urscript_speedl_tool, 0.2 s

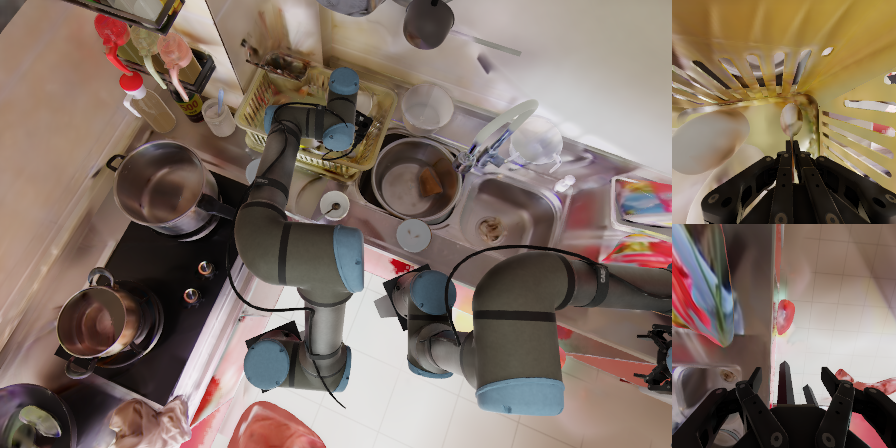R 738 947 -82, -4 100 -2, -31 -3 -95, 88. L 2 1086 547, -5 99 -9, -44 -11 -89, 6. Camera 1171, 0 97 26, 100 0 0

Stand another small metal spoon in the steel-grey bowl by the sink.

speedl(in_tool([0.000, 0.000, 0.000, 0.00, 0.00, 0.00]), a=5) # right
rq_move(0) # right
speedl(in_tool([0.057, 0.054, -0.181, 0.18, 0.11, 0.00]), a=5) # left
rq_move(255) # left
